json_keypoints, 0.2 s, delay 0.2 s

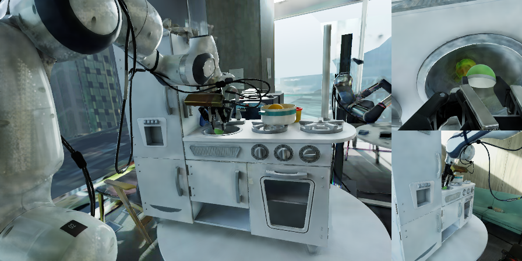R 655 69 21, 32 8 -94, -8 100 6, 37. Camera -65 -359 220, 77 59 -24, 58 -81 -10
{"arm": {"points": [616.3, 60.0, 133.9, 656.8, 41.1, 19.0, 652.6, 97.5, 22.2]}}

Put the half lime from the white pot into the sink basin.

{"arm": {"points": [615.8, 62.1, 93.2, 657.7, 60.4, -19.9, 655.8, 83.4, -18.5]}}
